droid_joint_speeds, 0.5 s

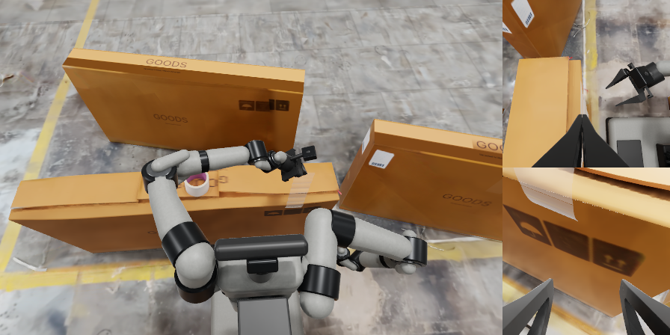R joints -5 80 -70 -98 37 -44 13, 267 -278 708, 80 38 -47, 44 -90 2, 55. L joints -77 22 -76 -106 64 33 -17, 356 -190 990, 0 -70 -72, -100 0 0, 0. Camera -169 24 1924, 51 -3 -86, -6 -100 -1

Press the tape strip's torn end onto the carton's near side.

[0.00, 0.00, 0.00, 0.00, 0.00, 0.00, 0.00, 0.40, 0.06, -0.31, 0.13, 0.47, -0.18, 0.03, -0.25, 1.00]
